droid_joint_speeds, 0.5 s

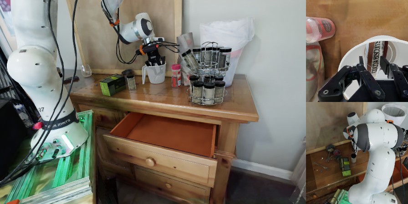R joints 9 21 24 -116 -31 134 7, 536 293 65, 16 -15 -98, -72 66 -22, 40. Camera 206 -599 347, 26 85 -46, 94 -34 -9

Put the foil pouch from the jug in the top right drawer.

[-0.05, 0.03, 0.04, 0.02, 0.17, 0.01, -0.14, 0.54]
